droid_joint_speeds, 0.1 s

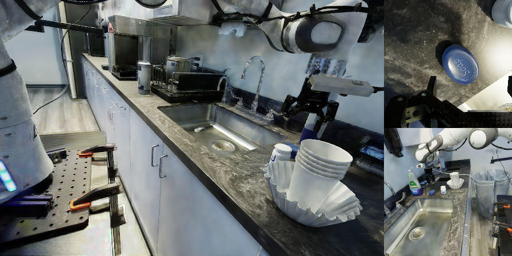R joints 0 53 -19 -62 19 114 -78, 761 -145 97, 2 3 -100, -84 53 0, 87. Camera 194 -481 300, 43 81 -40, 90 -42 11

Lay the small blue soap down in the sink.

[0.02, 0.01, -0.03, 0.01, 0.05, -0.01, -0.03, 0.00]
